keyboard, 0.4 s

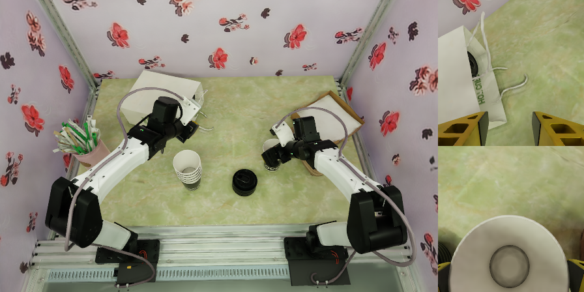R 199 851 492, -36 80 49, 82 1 58, 88. L -105 755 549, 36 61 70, 77 24 -60, 36. Camera 965, 0 86 51, 100 0 0

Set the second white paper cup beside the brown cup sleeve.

R> x2 L> d18 f11 w24 i2 q4 j2 x2
